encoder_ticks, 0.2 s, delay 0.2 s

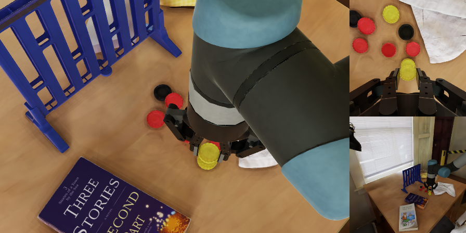R joints -189 -68 117 -139 -90 48, 527 56 57, 0 0 -100, -83 -55 0, 28. Camera 414 219 536, 35 -29 -89, -63 -77 1
-98,1270,3384,468,1024,2592,28

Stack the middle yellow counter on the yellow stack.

-100,1267,3384,468,1024,2591,0
